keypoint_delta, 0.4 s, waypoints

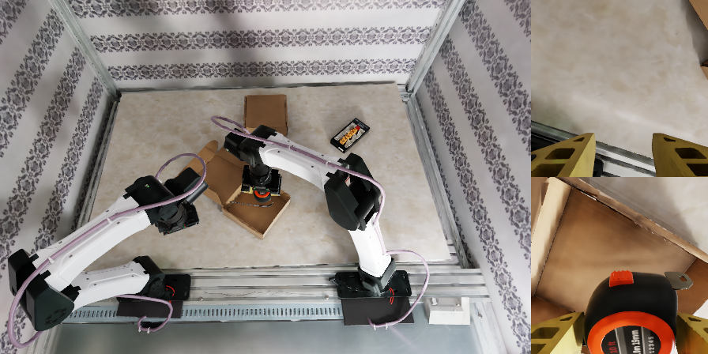R -31 839 422, 0 100 0, 99 0 -12, 54. L -244 796 312, -9 97 21, 94 1 35, 34. Camera 936, -2 87 49, 100 2 0

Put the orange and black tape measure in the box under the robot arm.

R495496497512501495488501501 L500500500505499501496500498
